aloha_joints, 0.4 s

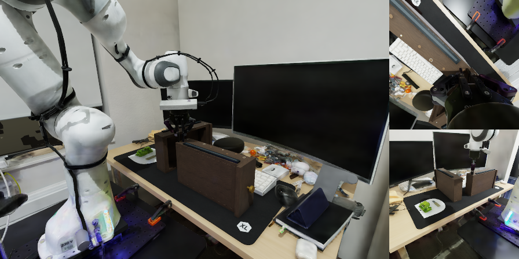R joints 5 -25 -7 -156 -5 132 -40, 375 -12 207, 0 0 -100, -66 75 0, 16. Camera -164 -589 488, 70 65 -29, 67 -74 -3
[0.090, -0.435, -0.123, -2.731, -0.096, 2.312, -0.694, 0.18]

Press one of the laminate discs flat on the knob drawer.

[0.090, -0.448, -0.120, -2.725, -0.094, 2.292, -0.685, 0.24]
